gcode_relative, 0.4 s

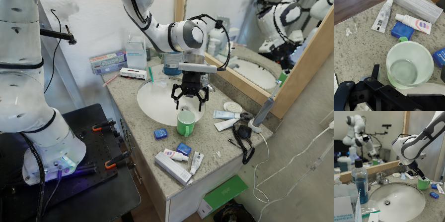R 487 -133 103, -40 -53 -75, -81 58 2, 87. Camera 157 -500 589, 37 60 -71, 86 -51 2

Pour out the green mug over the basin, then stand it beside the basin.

G91 G1 X-8.7 Y-10.9 Z-16.4 A-0.2 B0.3 C-0.2 S87.0
